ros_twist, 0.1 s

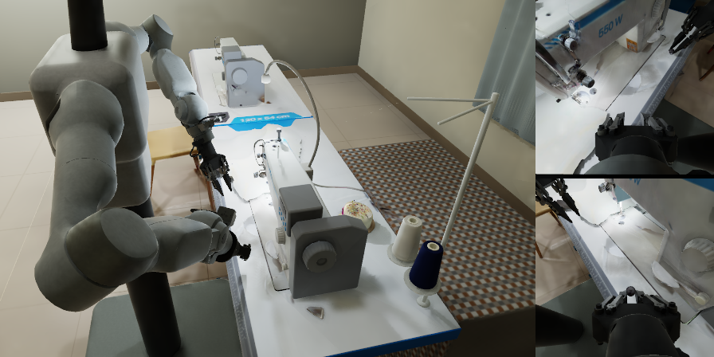R 295 -151 41, 33 51 -79, 84 -54 1, 18. L 279 116 74, 31 -45 -84, -82 -57 1, 36. Camera 191 -940 857, 17 80 -57, 98 -21 0

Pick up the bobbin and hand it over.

right_twist: {linear: {x: 0.012, y: 0.085, z: -0.015}, angular: {x: -0.06, y: 0.00, z: -0.05}}
right_gripper: {position: 0.011}
left_twist: {linear: {x: 0.000, y: 0.000, z: 0.000}, angular: {x: 0.00, y: 0.00, z: 0.00}}
left_gripper: {position: 0.035}
